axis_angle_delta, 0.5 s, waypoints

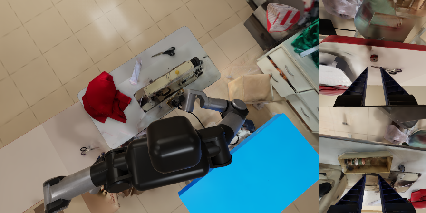R 284 -150 81, 15 8 -98, -50 87 0, 33. L -4 484 -1, 36 20 -91, -50 87 0, 35. Camera 145 2 1131, 10 -3 -99, -22 -98 1

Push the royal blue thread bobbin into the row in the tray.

right position: -2.8 11.1 -3.5; rotation: 0.47 0.59 -0.66 0.9; gripper: 3.5
left position: 0.0 0.0 0.0; rotation: -0.60 0.78 0.19 0.1; gripper: 3.5
